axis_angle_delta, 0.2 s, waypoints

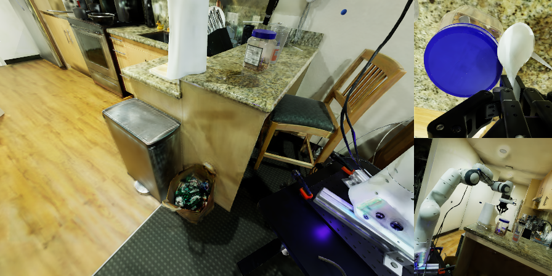R 691 2 218, 14 9 -99, -66 75 -3, 9. Camera 22 617 310, 65 -36 -67, -43 -90 7

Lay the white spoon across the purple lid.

position: 2.3 -1.6 -0.7; rotation: 0.64 0.39 0.66 2.4; gripper: 0.0
